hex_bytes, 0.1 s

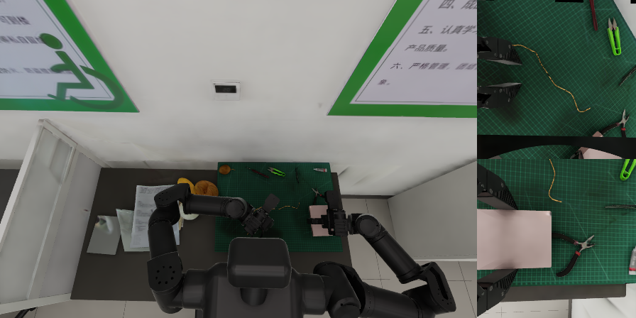R 393 1183 185, -1 98 17, 100 1 2, 95. L 129 1171 192, 17 97 19, 77 -1 -64, 35. Camera 1221, 0 92 39, 100 -1 0

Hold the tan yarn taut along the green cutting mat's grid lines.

80080080080080080037F7637E87E18107E576BA9E
